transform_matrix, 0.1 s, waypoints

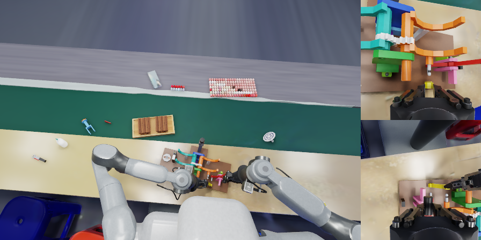R 281 -196 161, 5 26 -96, 16 95 26, 19. L 269 -106 88, 17 -49 -86, -15 -87 47, 18. Camera 69 37 1256, 44 2 -90, 8 -100 1
right matrix: -0.986 0.161 0.045 0.281 0.167 0.951 0.258 -0.196 -0.001 0.262 -0.965 0.161; gripper: 0.019
left matrix: 0.975 -0.148 0.168 0.269 -0.049 -0.872 -0.486 -0.106 0.219 0.466 -0.857 0.088; gripper: 0.018

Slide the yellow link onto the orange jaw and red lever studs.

right matrix: -0.984 0.169 0.047 0.281 0.176 0.951 0.256 -0.196 -0.001 0.261 -0.965 0.161; gripper: 0.000
left matrix: 0.974 -0.147 0.170 0.276 -0.047 -0.872 -0.487 -0.107 0.220 0.466 -0.857 0.089; gripper: 0.000
